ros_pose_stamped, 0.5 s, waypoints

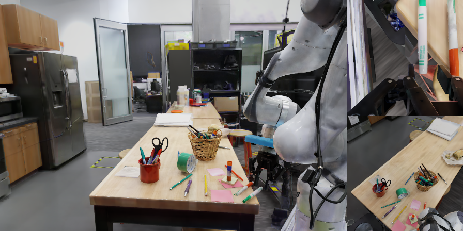R 190 -146 14, 5 38 -93, 99 -13 0, 34. Camera -50 657 421, 63 -76 -18, -77 -64 -1
pose: {position: {x: 0.1902, y: -0.1456, z: 0.0140}, orientation: {x: -0.739, y: -0.646, z: -0.144, w: 0.128}}
gripper: {position: 0.0344}

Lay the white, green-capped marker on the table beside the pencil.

pose: {position: {x: 0.1929, y: -0.1559, z: 0.0681}, orientation: {x: -0.739, y: -0.646, z: -0.142, w: 0.128}}
gripper: {position: 0.0603}
